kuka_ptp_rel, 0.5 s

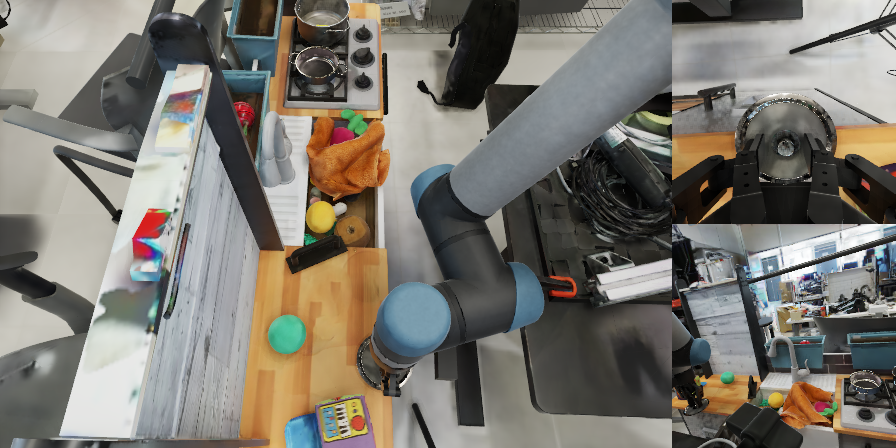R joints -161 -39 103 -153 -90 199, 522 324 134, -1 -1 -100, 0 100 -1, 36. Camera 600 450 886, 3 -44 -90, -100 -7 0

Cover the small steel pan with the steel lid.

PTP_REL {A1 0.12, A2 -0.53, A3 0.14, A4 0.35, A5 0.02, A6 0.08}
GRIP(0.0)
